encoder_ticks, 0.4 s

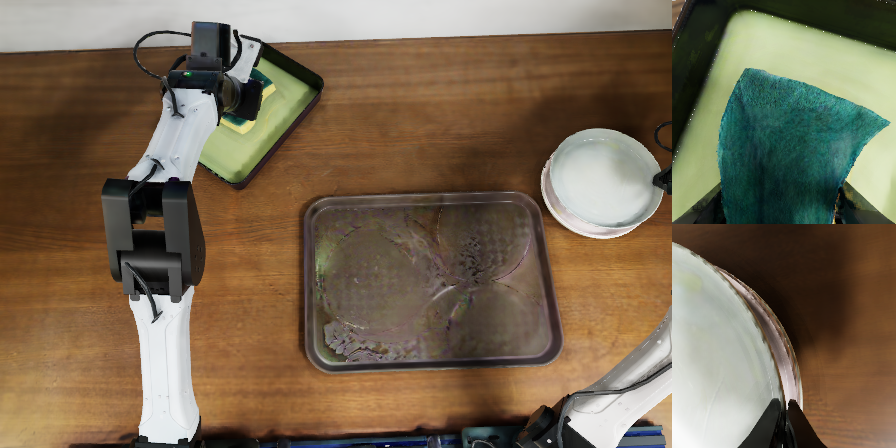R joints -42 132 107 -57 -25 -27, 406 -520 63, 40 21 -89, -14 -95 -29, 4. L joints -5 142 121 -35 6 12, 607 174 55, 53 -16 -83, -32 -95 -3, 45. Camera 28 32 898, 36 -1 -93, -4 -100 0
1565,3548,3270,1404,1761,1738,4,1986,3669,3421,1654,2119,2190,45

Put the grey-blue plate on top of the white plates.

1567,3554,3248,1421,1755,1742,0,1983,3673,3382,1675,2118,2187,30
